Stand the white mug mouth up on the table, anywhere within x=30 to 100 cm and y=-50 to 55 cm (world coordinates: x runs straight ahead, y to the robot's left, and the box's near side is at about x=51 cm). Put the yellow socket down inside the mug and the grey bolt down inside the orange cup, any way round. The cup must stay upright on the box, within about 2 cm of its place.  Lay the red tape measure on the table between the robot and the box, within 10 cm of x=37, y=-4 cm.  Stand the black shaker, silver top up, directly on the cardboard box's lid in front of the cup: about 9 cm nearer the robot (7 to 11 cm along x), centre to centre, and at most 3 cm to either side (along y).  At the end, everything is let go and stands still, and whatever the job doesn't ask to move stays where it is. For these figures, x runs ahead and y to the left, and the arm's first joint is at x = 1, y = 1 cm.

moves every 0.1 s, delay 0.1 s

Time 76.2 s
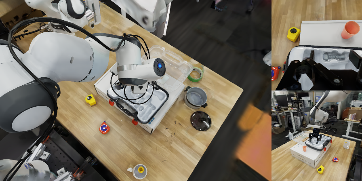C563 R479710369452581533560504580080e435581292

R503507505503500497500
R503504506503500497500
R503503506503500496500
R503503506503500497500
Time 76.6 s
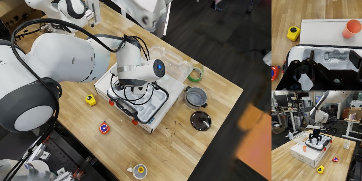C563 R479711369452581532560504580080e435582292

R503503505503500497500
R501503504502500498500
R500502503
hold
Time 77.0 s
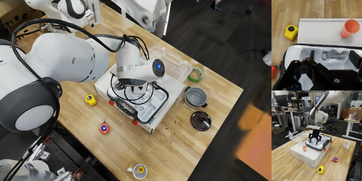C563 R480712370453582533559501580080e435582292

hold
hold
hold
hold
